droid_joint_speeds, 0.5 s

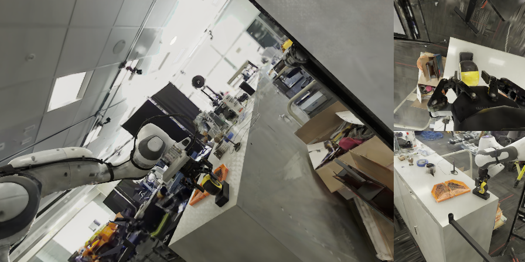R joints 11 11 10 -110 -3 120 -18, 558 214 79, 1 0 -100, -63 77 0, 75. Camera 228 -517 317, 55 83 -7, 52 -41 -75

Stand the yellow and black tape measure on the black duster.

[0.00, -0.01, 0.00, 0.02, 0.00, -0.03, -0.01, 0.15]
